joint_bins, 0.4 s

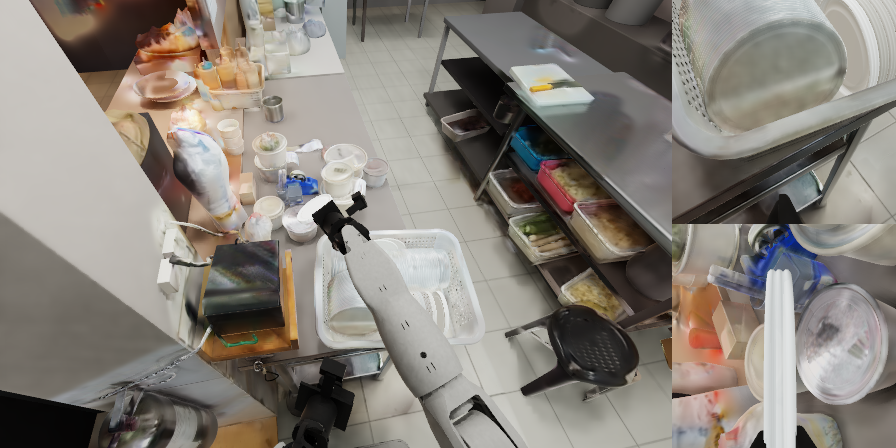R joints -12 3 18 84 -73 -10 -35, 711 3 243, 83 23 -51, -36 -47 -81, 10. L joints -24 36 -41 -126 21 26 -23, 306 25 204, 72 -41 -56, -50 -87 0, 0. Torso joints -42. Base. Head -8 53. Camera 166 49 896, 61 -9 -79, -15 -99 0

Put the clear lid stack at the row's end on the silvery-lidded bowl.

112 134 133 98 102 151 136 10 128 128 128 128 128 128 128 0 128 128 128 128 128 128
